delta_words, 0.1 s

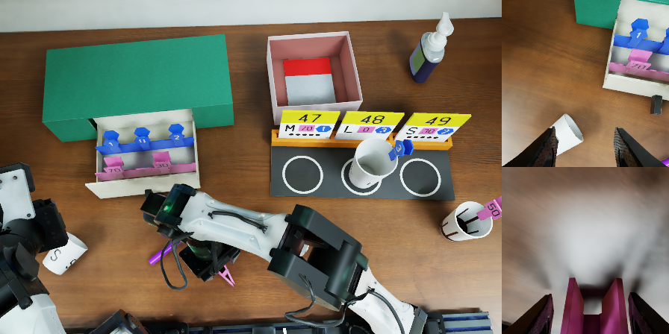R -55 880 112, 18 94 -29, 76 6 65, 47. L -331 656 172, -20 78 59, 95 0 32, 36. Camera 897, 1 93 36, 100 -1 0

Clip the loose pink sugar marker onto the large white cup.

R left 1 down 1 away 2 tipaway 1 tipleft 1 open 1 L right 0 tipaway 0 open 1
